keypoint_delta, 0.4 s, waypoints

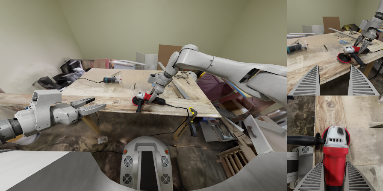R 53 455 471, -37 92 13, 13 -9 99, 58. L -247 321 296, 44 45 78, 87 0 -49, 84. Base. Camera 552, 0 67 74, 100 0 0

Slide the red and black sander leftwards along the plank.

R505498503488500477494491531 L500500500504500498497500502 B500500500
